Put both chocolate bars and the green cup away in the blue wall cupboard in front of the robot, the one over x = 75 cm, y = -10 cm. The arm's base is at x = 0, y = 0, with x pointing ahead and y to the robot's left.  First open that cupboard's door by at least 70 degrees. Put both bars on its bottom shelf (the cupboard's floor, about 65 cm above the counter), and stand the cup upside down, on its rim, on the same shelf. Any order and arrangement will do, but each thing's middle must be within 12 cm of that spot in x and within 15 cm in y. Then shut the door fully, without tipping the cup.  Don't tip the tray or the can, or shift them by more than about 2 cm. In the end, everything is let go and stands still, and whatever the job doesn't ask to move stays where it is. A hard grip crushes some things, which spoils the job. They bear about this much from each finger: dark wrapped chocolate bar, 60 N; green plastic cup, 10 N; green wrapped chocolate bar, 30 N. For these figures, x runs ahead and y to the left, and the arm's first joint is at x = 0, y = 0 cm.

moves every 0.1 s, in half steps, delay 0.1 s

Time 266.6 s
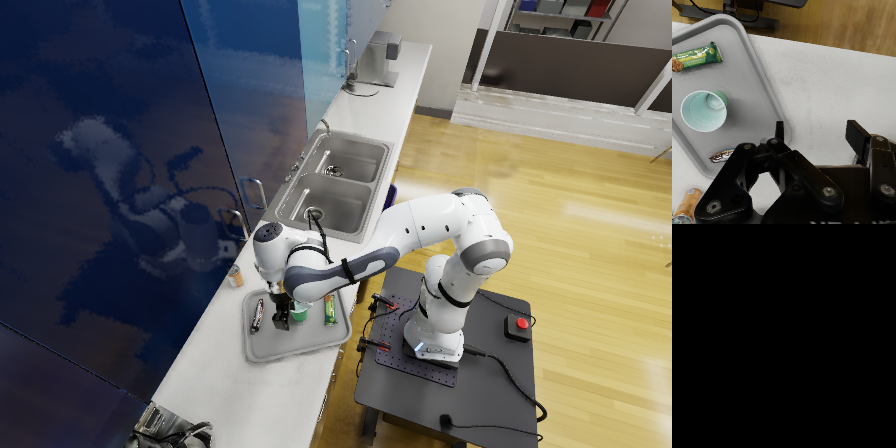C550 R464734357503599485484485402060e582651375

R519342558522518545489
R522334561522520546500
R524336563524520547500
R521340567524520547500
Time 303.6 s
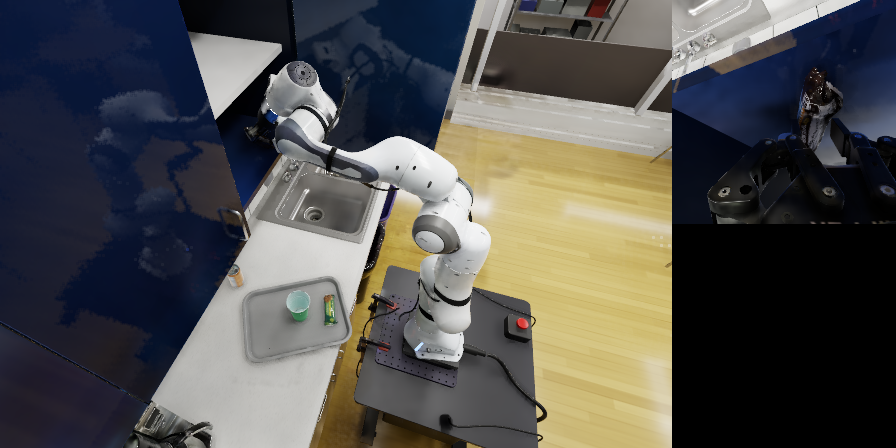C550 R437655471451576542434499425037e566653390

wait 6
R510488492501500502500
R521474482503500505500
R552460457507500506500
R580452433506500508500
R612462404502498509500
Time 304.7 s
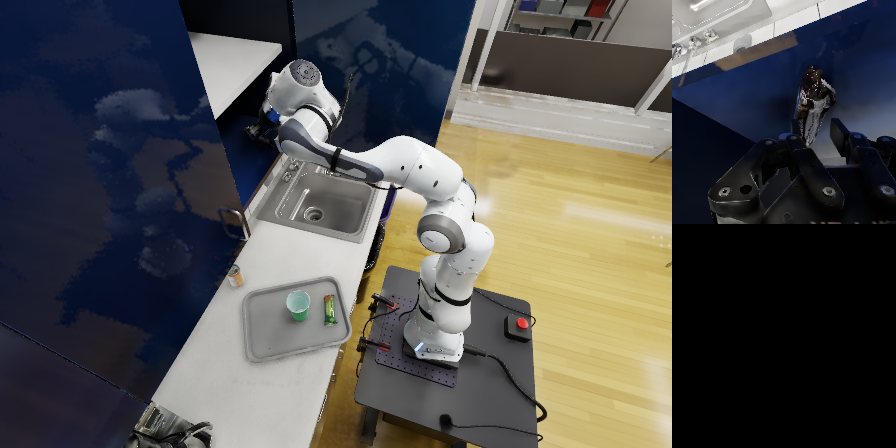C550 R439652470450575543435501424036e568652389

R635478385499496506500
R646500373497498505500
R649518370495500503500
R625564378490512500527
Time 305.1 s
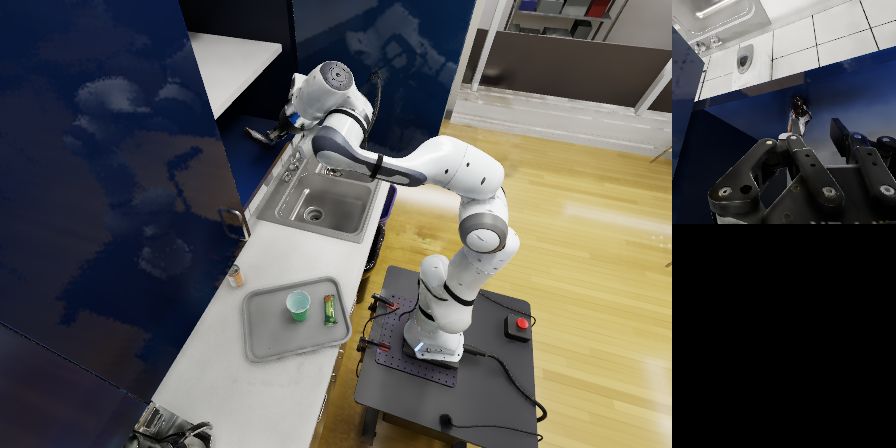C550 R454645455448574544437501423036e589651389

R599604390484524496527
R550648422481538493524
R510672449478546490515
R480684472476552490505
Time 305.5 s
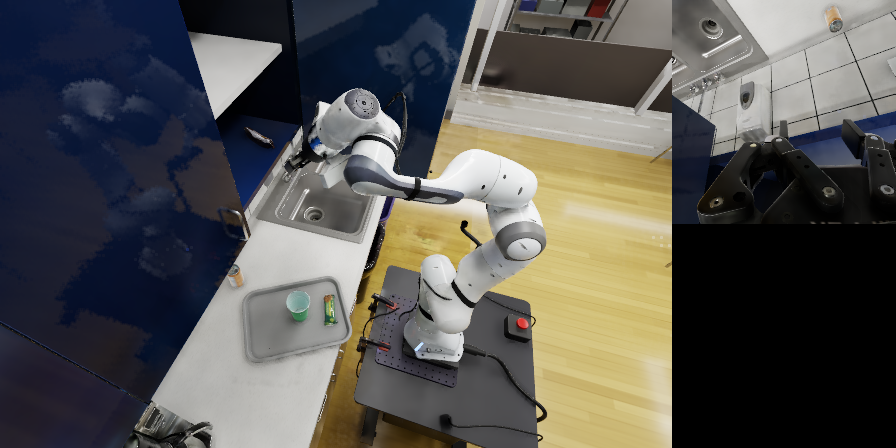C550 R471659435454579540430496429061e608655386

R465684485476554488500
R456678487476556490500
R448672485473556491500
R445670482473554493500
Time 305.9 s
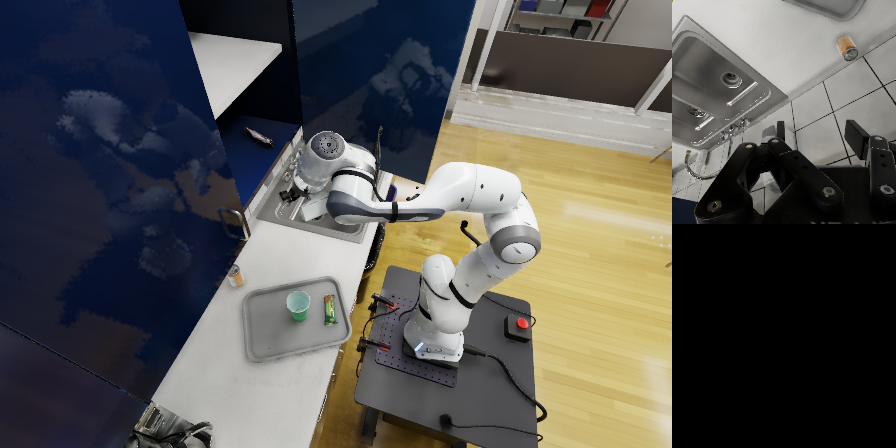C550 R468687430472588539414496449063e603653384

R442668484472554495500
R447670483474554496500
R451670480476552496500
R465672473482548498500
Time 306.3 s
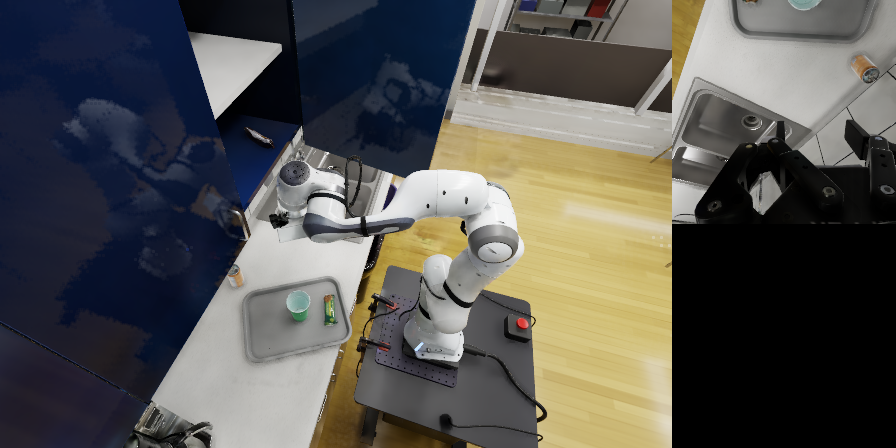C550 R463713425488594532404497472063e590651383

R479672468488544499500
R502668459496536501500
R520664453501530502500
R544656447509522504500
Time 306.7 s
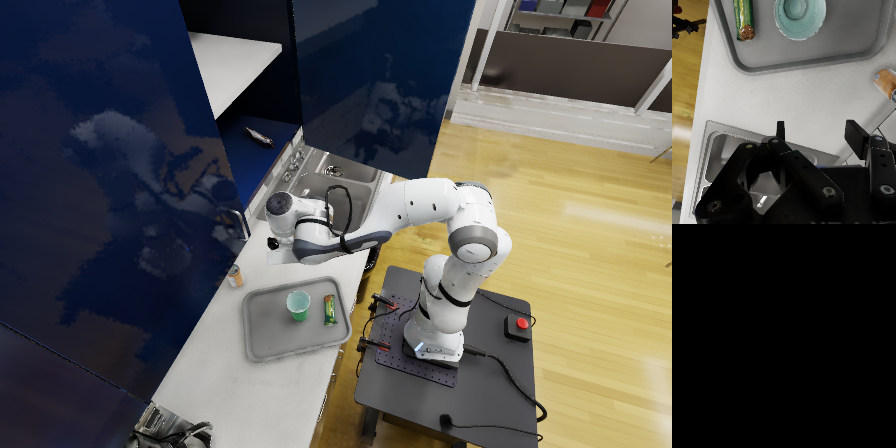C550 R462740419498596528400501491063e579651382

R560648447517514506500
R577638445525506508500
R590630442529502509500
R600622438532498512500
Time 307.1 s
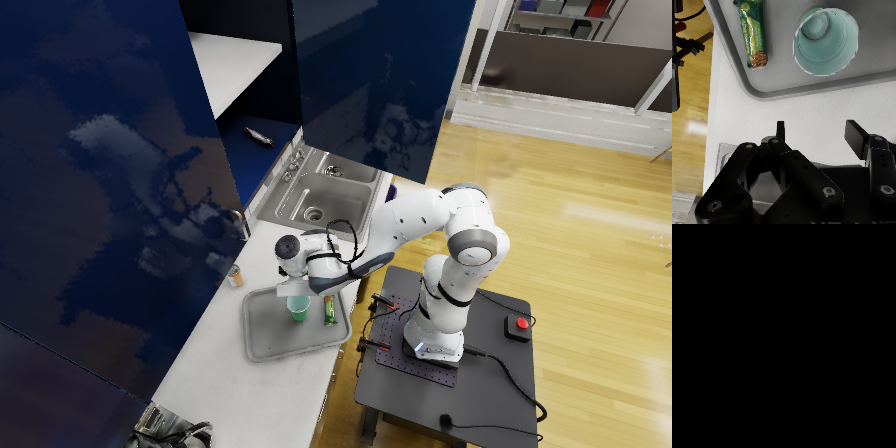C550 R469760411502594534400503496063e578651381

R604618437532496512500
R593618447528496513500
R583620456522496512500
R549620483514498512500
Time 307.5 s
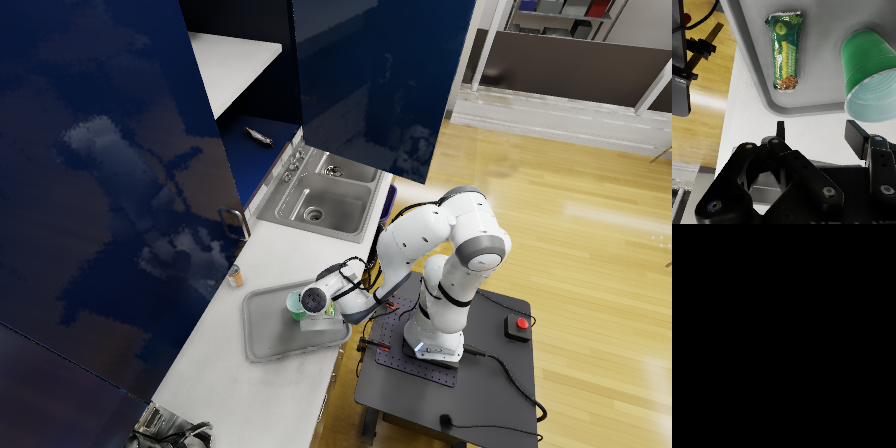C550 R487782401499585552400503493063e578651378

R524626504506500510500
R501612515498502508500
R492602517493504504500
R486570507493504504500
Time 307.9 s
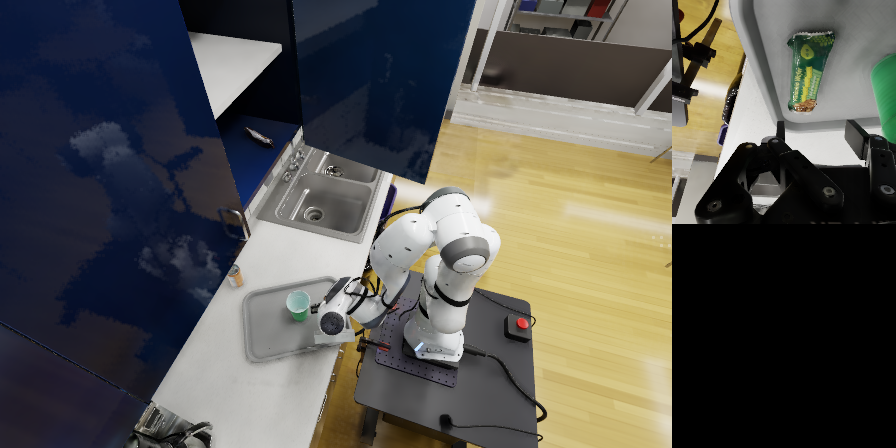C550 R493797401495581559400501490063e569652378

R482542500493504504500
R479524495492504506500
R479514493494502507500
R483510494494502507500
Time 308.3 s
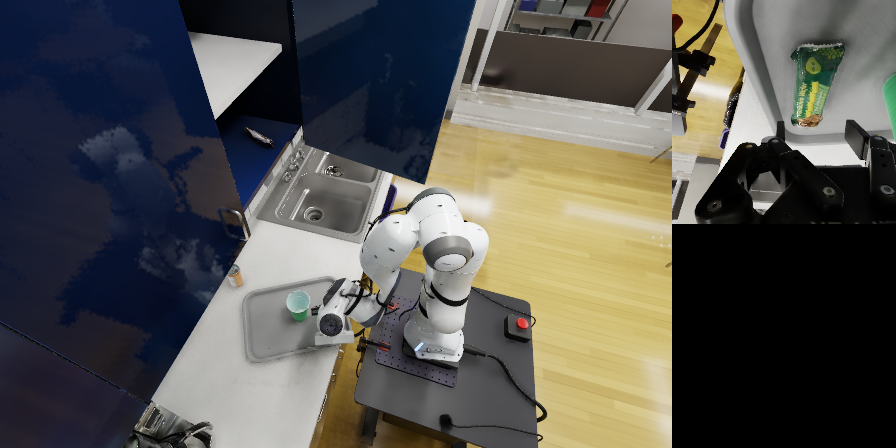C550 R493803402497581558400502491063e561653379

R485510494494502507500
R490510498495502505500
R494508501
R498506501
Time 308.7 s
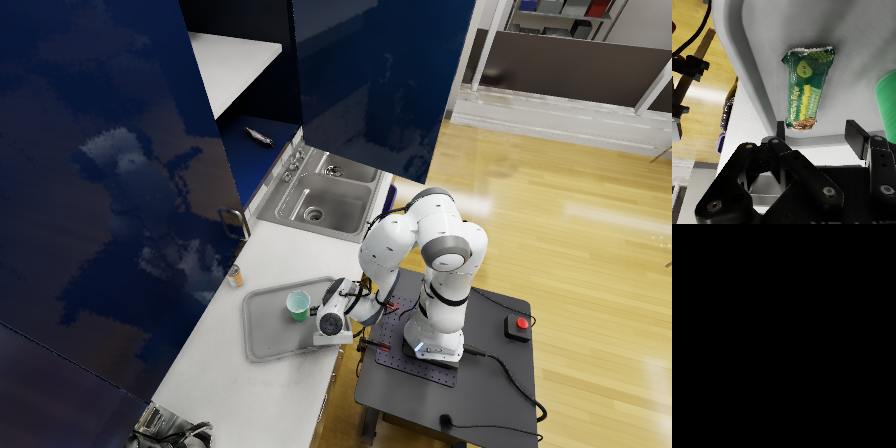C550 R491804402495582557400500492063e560654379

hold
hold
hold
hold
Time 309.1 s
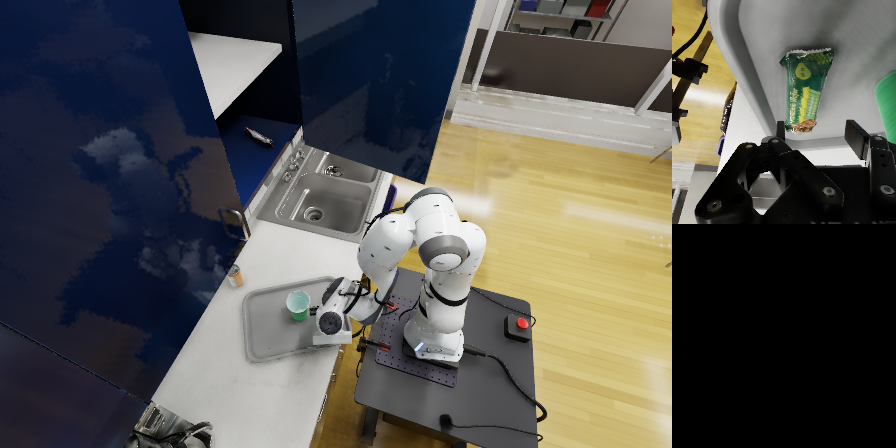C550 R491804402495583556400499492063e559654380

hold
R502508507
R505518514
R506534518
R508546518
R507554514
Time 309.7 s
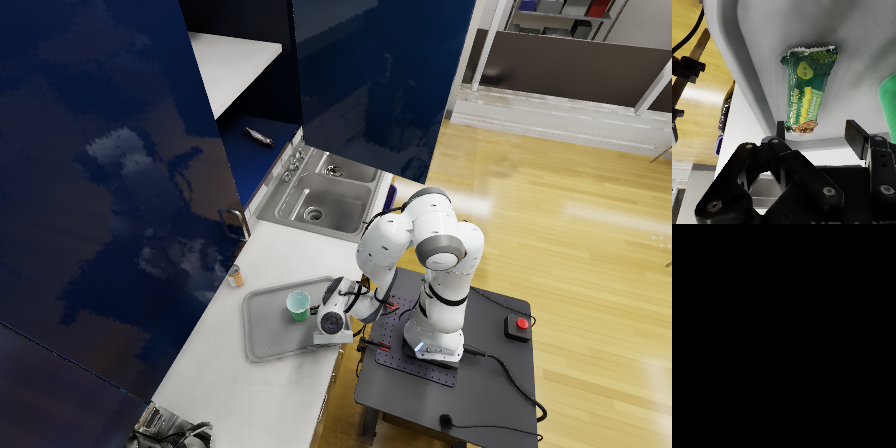C550 R492806404494582556400499491063e557655380

R502556509
R499550506
R495546503
R495532503
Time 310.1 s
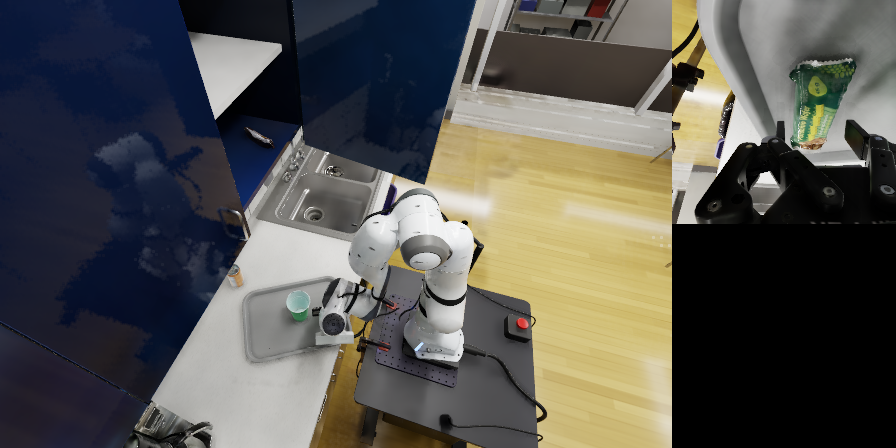C550 R493814405494582556400499492063e550657382

R496518501
R496508501498502500473
R496502501500502500473
R498500501500502500477
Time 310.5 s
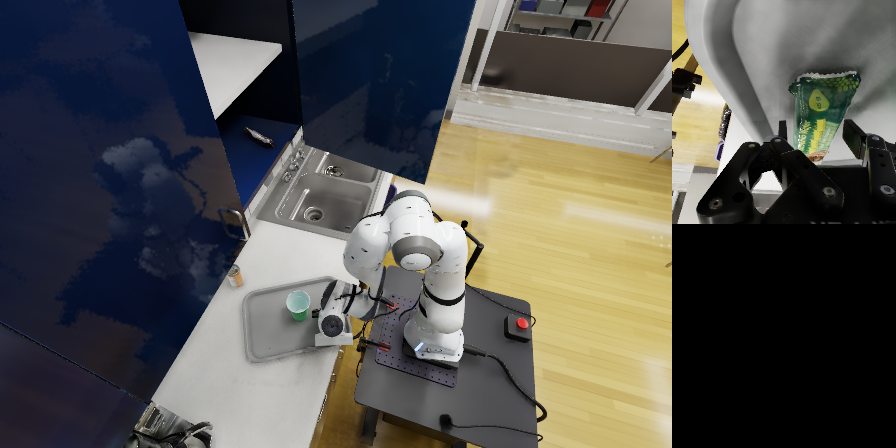C550 R492817406495583556400499492055e546659383

R500500500500502500487
hold
hold
hold
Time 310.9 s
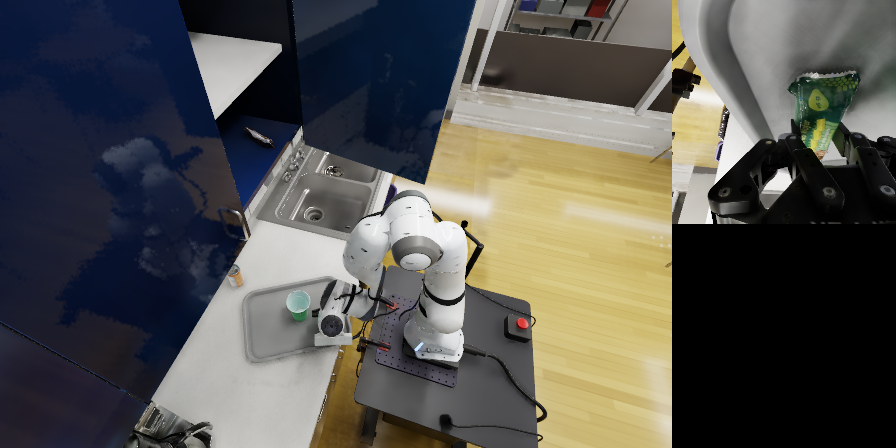C550 R492817406495583556400499492037e546659383

hold
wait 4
R504484499
R507468498
R511434497
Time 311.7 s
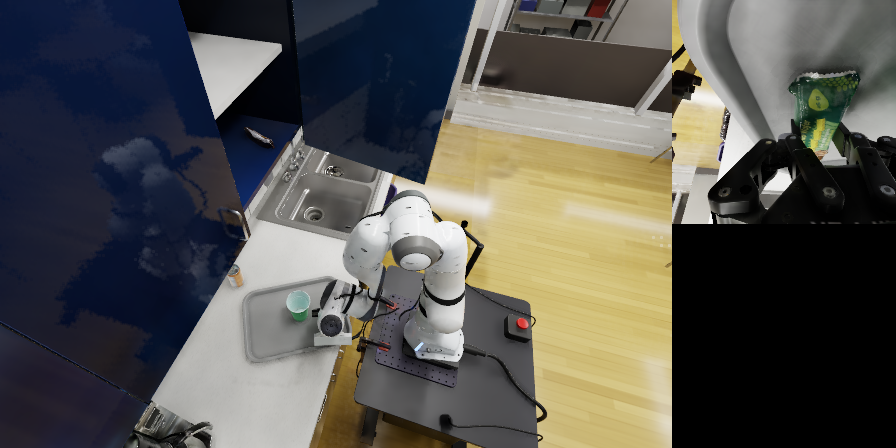C550 R492817406496583556400499494037e547659383

R516400496
R519382497502492500500
R527376498504492501500
R530404503506492499500
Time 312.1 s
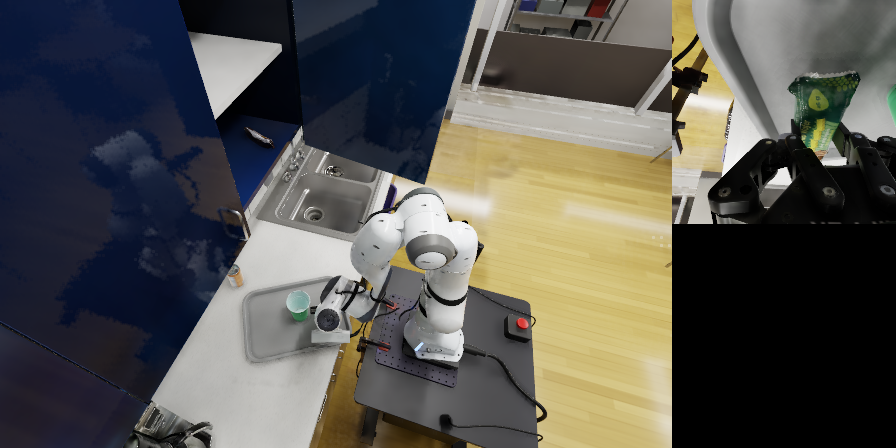C550 R491808404497584554400499496037e555655381

R530436505506492499500
R526464504507494498500
R522478503507494496500
R518484502507494496500
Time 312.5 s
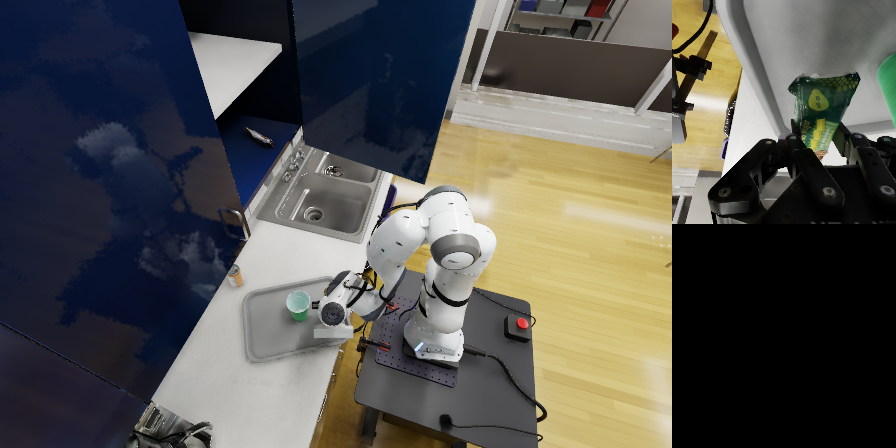C550 R493800404495584554400497495037e567652379

R514484503507494496500
R510484500505496497500
R506486501
R504490501
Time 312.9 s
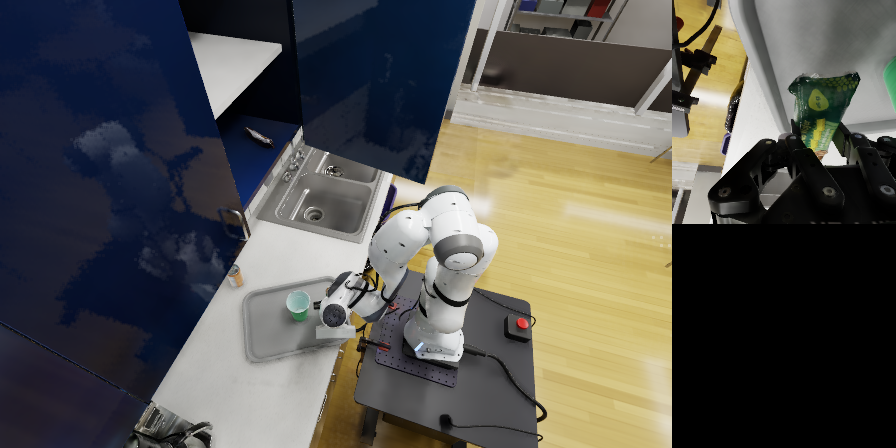C550 R495799405496583555400499493037e568652379

R502496500
hold
hold
hold
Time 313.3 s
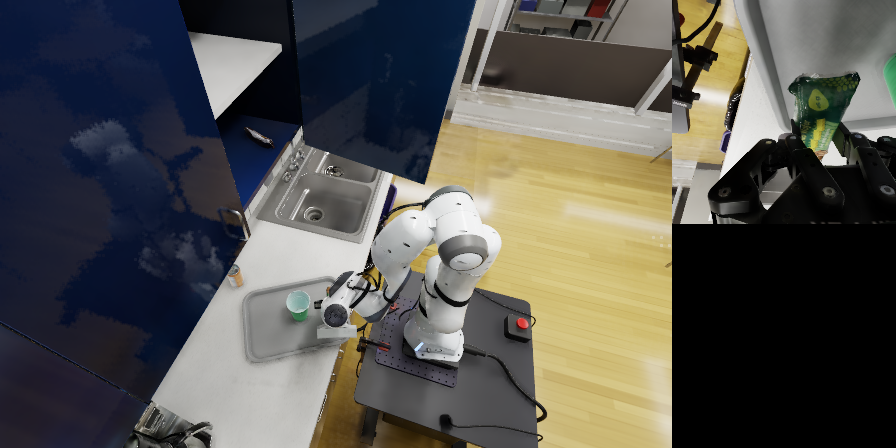C550 R495798405495583556400499493037e571651379

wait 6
R495474505500498500500
R491446510502496500500
R483396520504492501500
R476354529505490503500
R475322535507486506500
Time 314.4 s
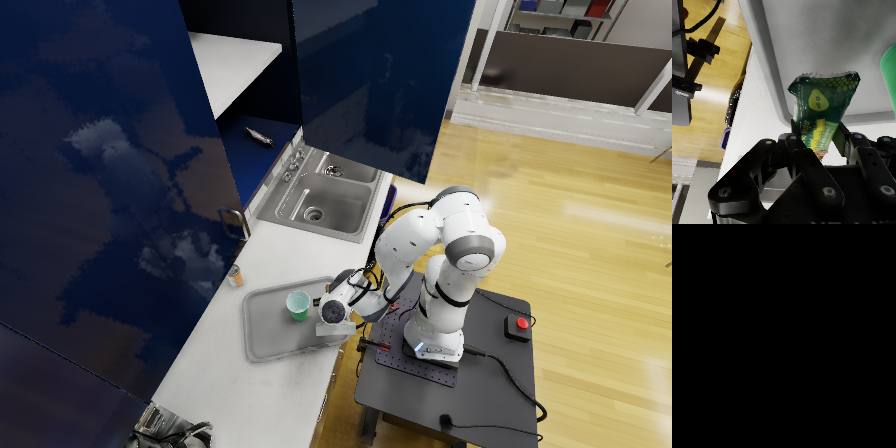C550 R494791406496583556400501492037e577651378

R478308538507486506500
R483304537507484506500
R486306534505482505500
R487310530505478505500
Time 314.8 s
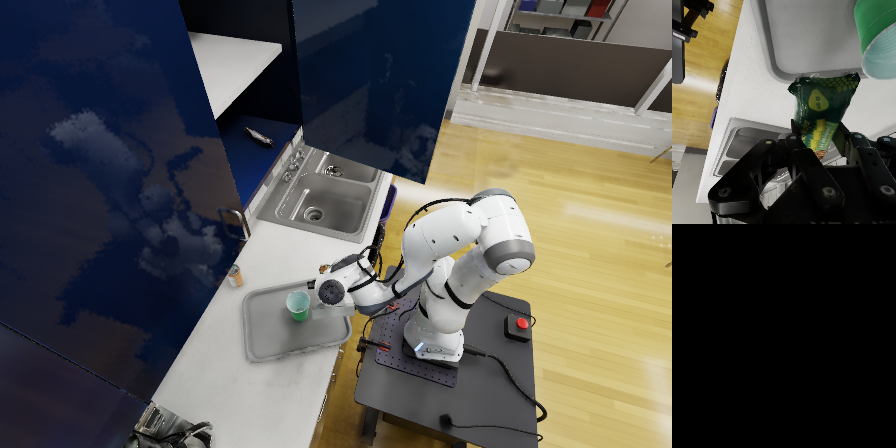C550 R489765411491581558401500485037e598652376

R487312530505476503500
R485314527505472503500
R484314525505470503500
R485316521505468503500
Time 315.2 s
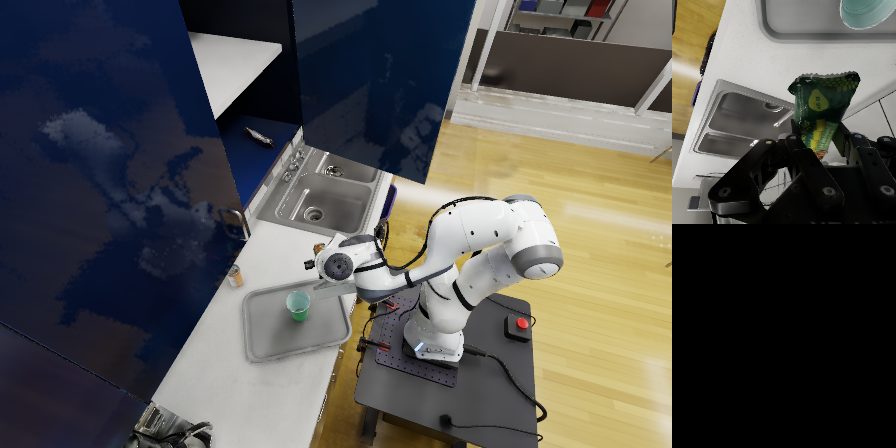C550 R487737414482579559404499472037e615657377

R483316519505466503500
R483316519505462503500
R481316518505462503500
R481316520505460503500
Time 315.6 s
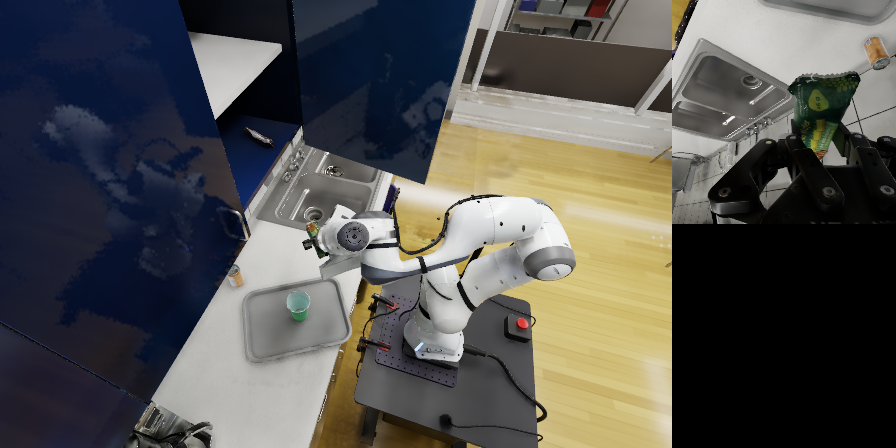C550 R484710416469576557411498455037e624662379

R481316520505462503500
R479316520506462501500
R477316519506462501500
R470316523506462501500
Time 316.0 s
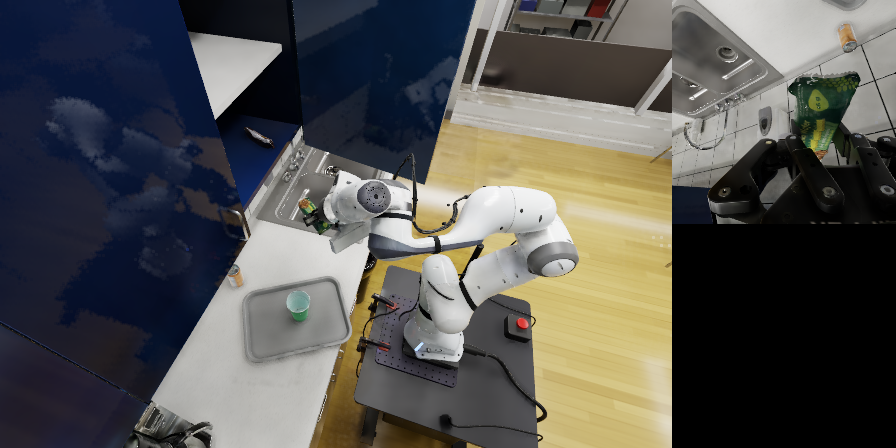C550 R482683418456574551422497437037e627664382

R464318528506462501500
R435334548506466499500
R408350566506470499500
R373396588505480497500
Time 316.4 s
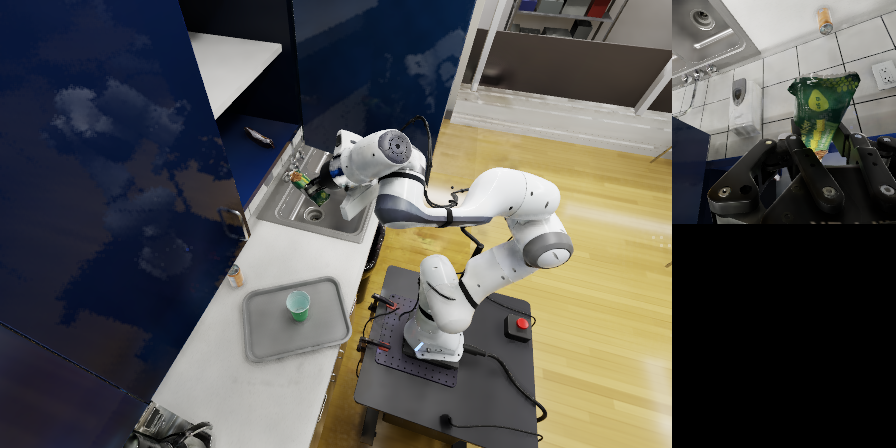C550 R478657420444571543437497422037e623662387

R349434605503490495500
R329468617
R320484623503502497500
R328490621504506499500
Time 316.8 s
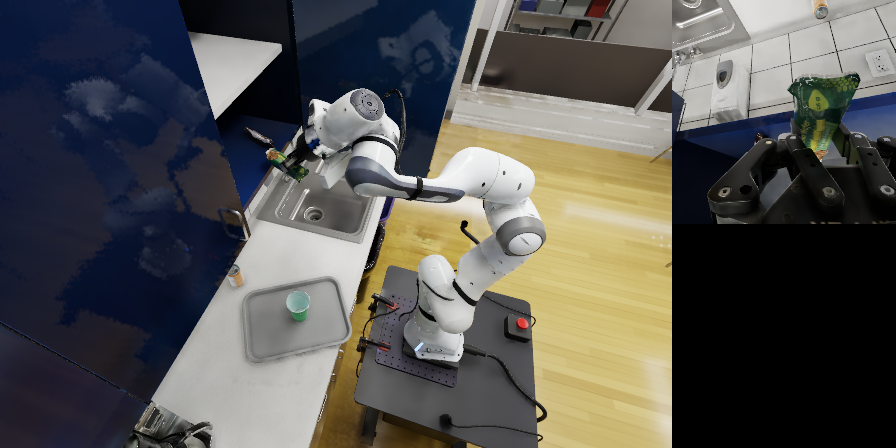C550 R461650433443573537444498417037e605655390

R340488615506506501500
R370484596506506501500
R396482580506506499500
R425486562506504499500
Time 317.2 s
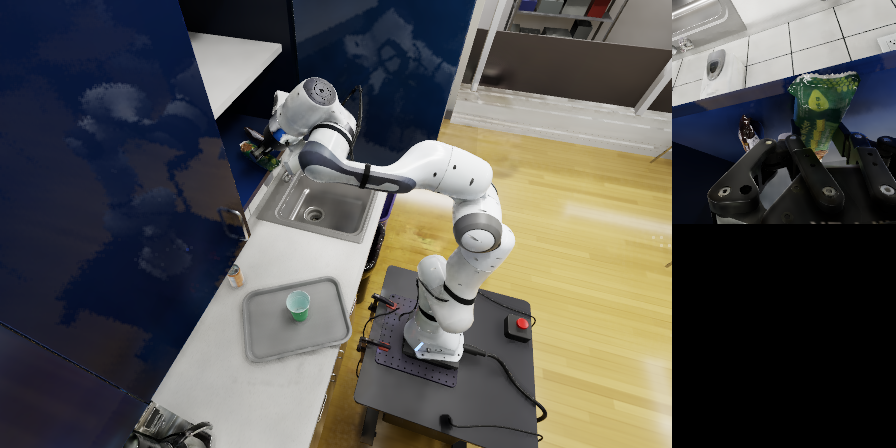C550 R441653446445575536443497418037e583651389

R446494551505504497500
R465500543503504495500
R476506539501504494500
R488500534501504494500
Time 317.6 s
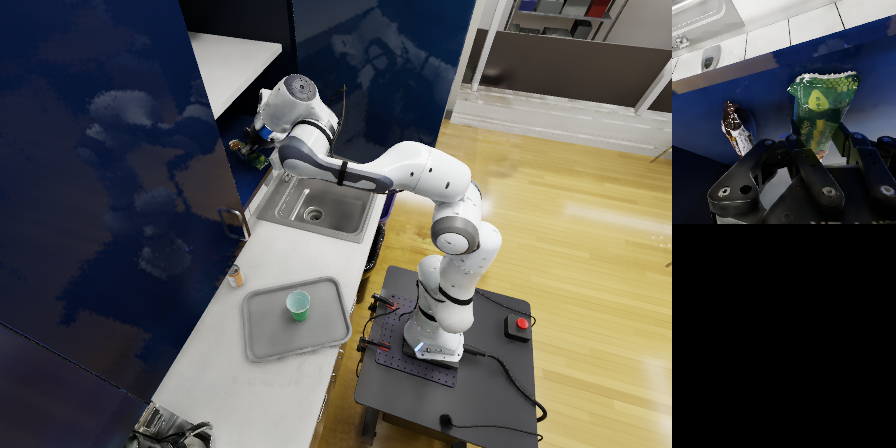C550 R433655450447577535443498418037e573652388

R492494531503504497500
R497492528505506497500
R499492529504506499500
R501492529504506499500
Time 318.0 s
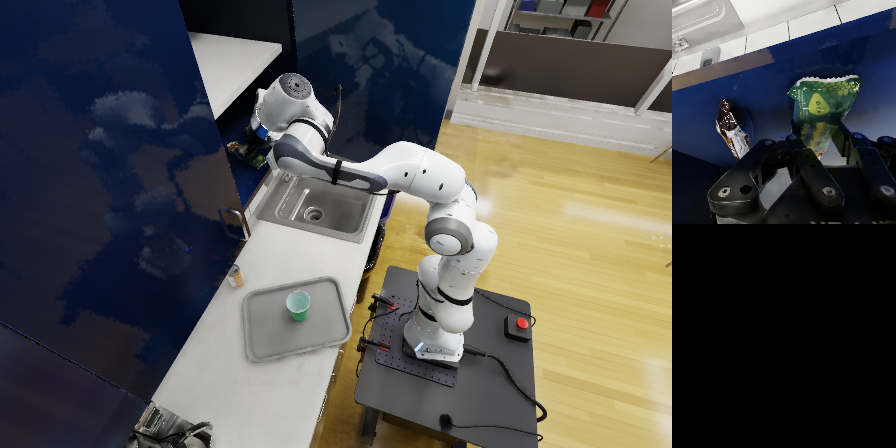C550 R432656450448578534443498418037e570652388

R501492529504506499500
R500492525504504499500
R500494516
R500496510
